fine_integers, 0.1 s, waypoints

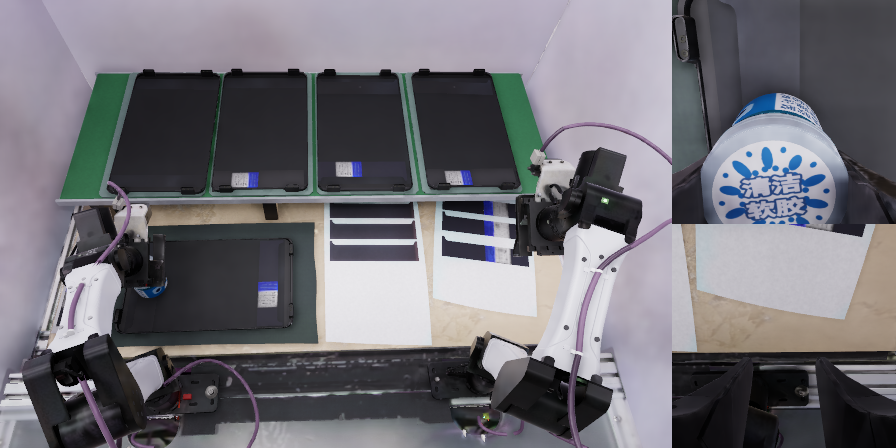R 179 -370 223, 43 -1 -90, -2 -100 0, 41. L 232 362 56, 50 -2 -87, -3 -100 0, 67. Camera -180 19 963, 49 -6 -87, -6 -100 3
17876,-36983,22346,30563,-331,6857,4060,23186,36156,5552,30278,-538,8102,6665

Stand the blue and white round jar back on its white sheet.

17851,-36960,22323,30564,-264,6745,4010,23397,36344,6352,30334,-452,8405,3032
